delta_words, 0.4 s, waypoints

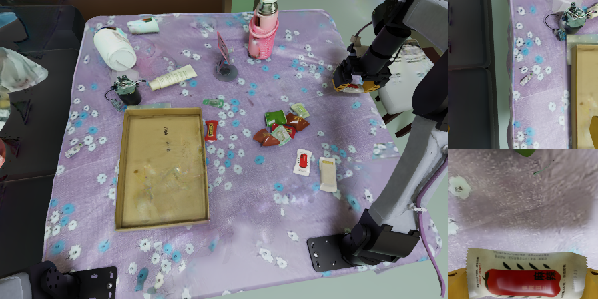R 403 507 447, 0 100 -2, 100 0 -3, 67. L -364 240 201, -5 87 49, 99 0 11, 93. Camera 559, 5 90 42, 100 -5 0

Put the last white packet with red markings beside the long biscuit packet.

R left 55 up 13 near 116 tipaway 1 ccw 35 close 2 L right 0
